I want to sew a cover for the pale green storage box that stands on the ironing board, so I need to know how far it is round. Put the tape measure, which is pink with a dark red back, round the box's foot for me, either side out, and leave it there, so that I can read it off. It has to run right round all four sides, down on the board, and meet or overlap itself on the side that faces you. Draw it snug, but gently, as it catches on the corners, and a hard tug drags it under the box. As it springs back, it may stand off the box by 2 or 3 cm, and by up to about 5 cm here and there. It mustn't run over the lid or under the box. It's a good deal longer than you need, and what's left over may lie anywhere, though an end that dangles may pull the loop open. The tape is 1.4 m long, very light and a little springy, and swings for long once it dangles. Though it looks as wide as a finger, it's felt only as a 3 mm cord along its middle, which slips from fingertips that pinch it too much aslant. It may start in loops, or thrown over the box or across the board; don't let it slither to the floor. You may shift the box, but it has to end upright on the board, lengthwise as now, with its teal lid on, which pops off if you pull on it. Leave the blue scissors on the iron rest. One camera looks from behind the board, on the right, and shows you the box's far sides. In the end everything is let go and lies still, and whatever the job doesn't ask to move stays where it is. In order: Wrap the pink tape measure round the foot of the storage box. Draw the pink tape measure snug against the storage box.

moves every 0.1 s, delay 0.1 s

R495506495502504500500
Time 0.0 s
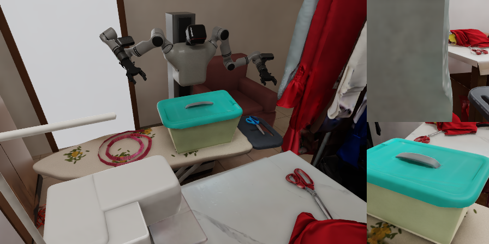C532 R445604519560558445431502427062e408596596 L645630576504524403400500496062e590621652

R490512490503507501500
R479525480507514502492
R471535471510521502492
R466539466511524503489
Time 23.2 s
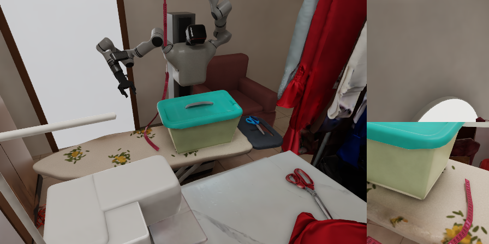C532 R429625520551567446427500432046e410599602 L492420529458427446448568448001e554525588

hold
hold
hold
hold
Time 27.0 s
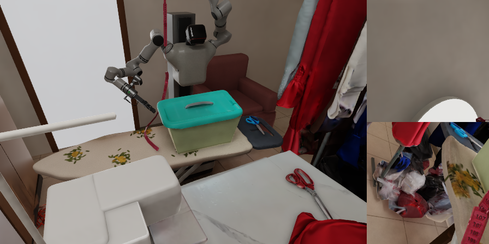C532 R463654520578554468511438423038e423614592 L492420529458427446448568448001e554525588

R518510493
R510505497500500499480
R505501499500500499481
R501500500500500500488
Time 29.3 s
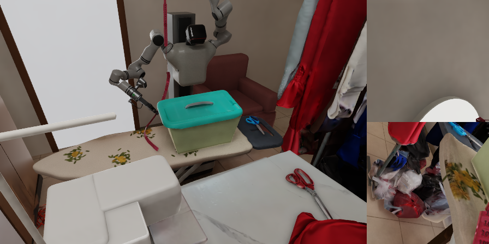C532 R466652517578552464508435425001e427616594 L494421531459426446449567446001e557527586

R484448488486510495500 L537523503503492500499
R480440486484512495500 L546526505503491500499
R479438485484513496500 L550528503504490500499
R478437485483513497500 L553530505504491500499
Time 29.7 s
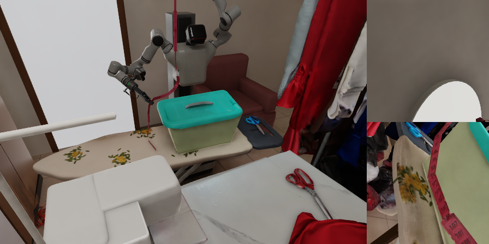C532 R459629511573536442493420441001e428616599 L509431534465429439456570443001e570533582

R478437485482513498500 L555532505503491500499
R478437485482513499500 L558533505503491501499e539523498
R479436485483513500500 L558534505504492501499e538524501
R479436484483514501500 L558536505505493501499
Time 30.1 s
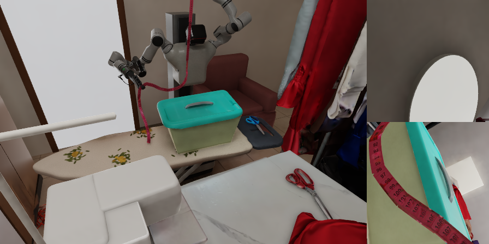C532 R449602505560518422483408466001e429617602 L531444538472431433462572442001e587542581

R479437484482514501500 L559537504504493501499
R480438483483513501500 L558539504504493501499
R481438482483512501500 L557541503505493501499
R483440480484512502500 L554544501505494501499
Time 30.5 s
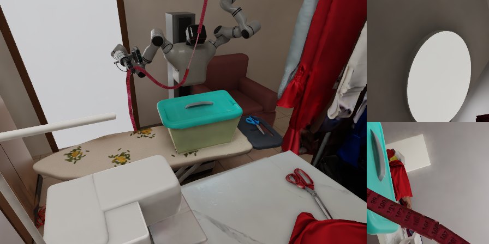C532 R440577498543498410481402493001e429617600 L553460541479435427466575443001e603554587

R485443479486512502500 L553547499505496502499
R487445478486512503500 L550551496506499500499
R488446476487512504500 L547553495508502499499
R491448475488511503500 L547556494507502501499e519562546
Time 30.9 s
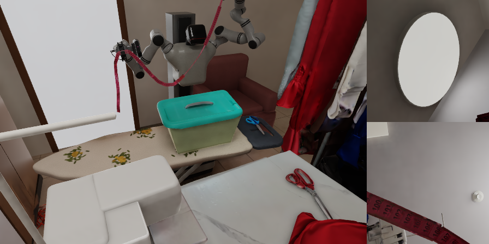C532 R433555489526482405485402514001e426615590 L573479541480440422467579448001e616574600

R493448475488511504500 L546556494506501502499e507563547
R494450474489510503500 L545556492506499505499
R495450474489510503500 L546553492506496507499
R497456470490510503500 L543548487506496506499
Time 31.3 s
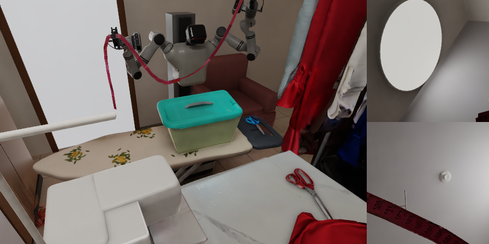C532 R429535478511469406492405531001e426611575 L591500539484446418466581453001e619594617

R499461467492509503500 L540543481507496504499
R505471460495506502500 L536533470507495502499
R509477455497505501500 L531525462506494501499
R515488449500504501500 L526514452506493499499
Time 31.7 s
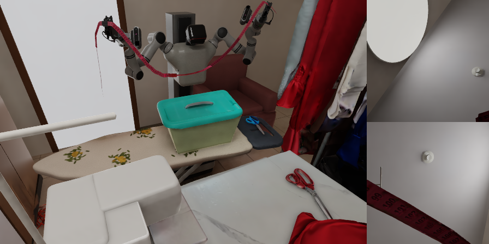C532 R429525461502463407499407537001e432606557 L606515527492454412467585459001e617600622

R518492446501503501500 L522507445507493498499
R520498443503502500500 L518502440507492497499
R521499442503502500500 L518500437507491497499e489477452
R522500442503502500500 L516500436508492497499
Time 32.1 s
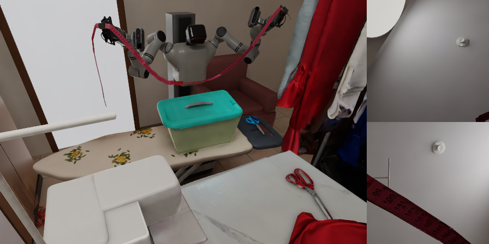C532 R435525437497468405501405532001e444598543 L617518502502463407475590464001e615593609

R522500442504502500500 L513501436508492497499
R524500445504501501500 L513501439508492497499
R525500448503501501500 L511502441508492497499
R525506455504500500500 L506509449508493498499
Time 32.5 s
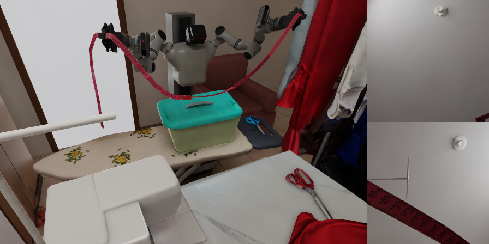C532 R443530413494475403502403525001e454586534 L624521476513476404481595474001e608581593

R527509461505498500500 L499516456509494498499
R528517471505497500500 L491532465510496500499
R530523479505496500500 L485542472510497501499
R531533486507495500500 L480556479511497502499
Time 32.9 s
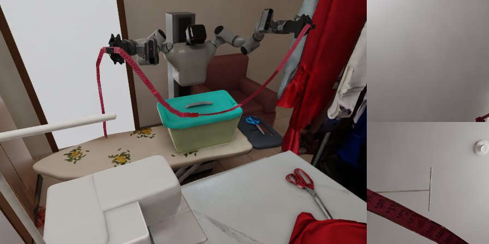C532 R454539400498484401501401516001e459577531 L623532461520489403483597486001e600575584

R530536492508494500500 L476562485512498503499
R528540496508495500500 L475566489512499504499
R524546498508495499500 L476567492512499505499
R515547501508497498500 L477570496511499506499
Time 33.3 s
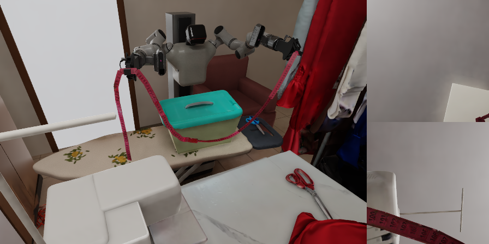C532 R464555398505495400500400505001e462579531 L614557456523506403478597501001e593582582

R507546503508498497500 L478571498511499507499
R502545505507499497500 L479572500509499507499
R498546506507500497500 L480571501506499507499e520508513
R496545506507501497500 L489566503505498506499
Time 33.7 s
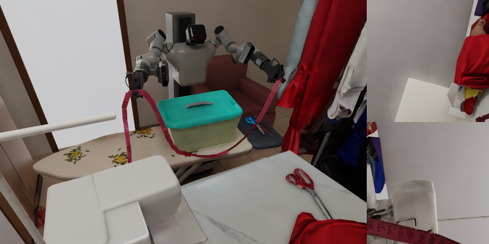C532 R465573400507505400496400495001e462586533 L603586456522520405466593512001e591587583

R495543506507501497500 L495559504504498505499
R497530505505500498500 L496539502502499502499
R498520504503500499500 L500523501499499500499
R499507502 L501504499e507470494
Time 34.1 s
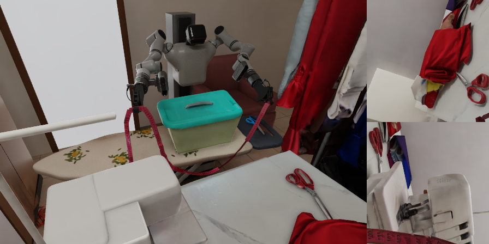C532 R464586402506512401493401488001e462591535 L599608457522526406459590516001e598582585

R501504501 L505493499498500497499
L503493499
L499498500e499505501
L498499500e499507501
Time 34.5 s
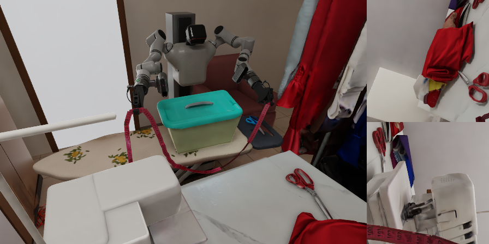C532 R464587402506512401493401487001e462591536 L601605457523524406462591514001e600575584

L499502500
hold
L500497499e499506501
Le499507501
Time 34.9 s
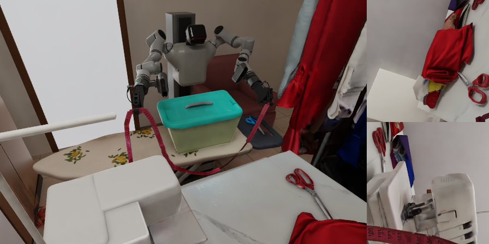C532 R464587402506512401493401487001e462591536 L601605456523524405462591514001e600575584

L500504501
hold
L501496499e499505501
L500498500e499507501
